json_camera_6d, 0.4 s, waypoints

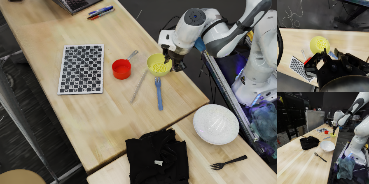R 136 -116 1229, -14 37 92, 54 80 -24, 41. Camera 1030, 0 -57 -82
{"arm": {"position": [0.136, -0.116, 1.229], "rotation": [0.829, -0.465, 0.311, 0.542, 0.805, -0.243], "gripper": 0.041}}

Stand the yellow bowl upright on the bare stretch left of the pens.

{"arm": {"position": [0.128, -0.096, 1.270], "rotation": [0.829, -0.465, 0.309, 0.542, 0.803, -0.246], "gripper": 0.040}}
